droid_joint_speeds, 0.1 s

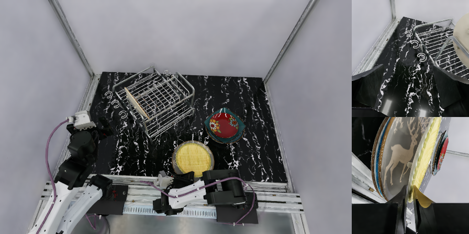R joints 98 110 58 -65 55 38, 94 -89 68, 85 -13 -50, 48 -16 86, 6. L joints -20 26 41 -26 -35 -11, 228 322 290, 95 26 -16, 27 -96 8, 87. Camera -144 -25 994, 51 2 -86, 5 -100 1

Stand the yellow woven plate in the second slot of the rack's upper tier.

[-0.01, 0.03, 0.03, -0.02, 0.00, 0.01, 1.00, 0.00, 0.00, 0.00, 0.00, 0.00, 0.00, 0.00]
